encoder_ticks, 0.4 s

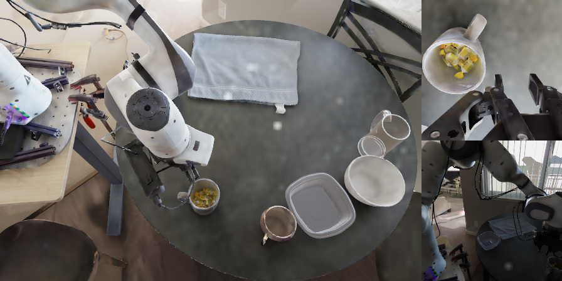R joints -3 31 -30 -112 36 135 -81, 541 -308 156, 12 10 -99, -44 90 4, 36. Camera 586 -590 849, 3 45 -89, 100 -7 0
2009,2399,1704,775,2452,3587,1125,36

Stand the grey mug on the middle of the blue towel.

1989,2453,1708,836,2441,3600,1083,36
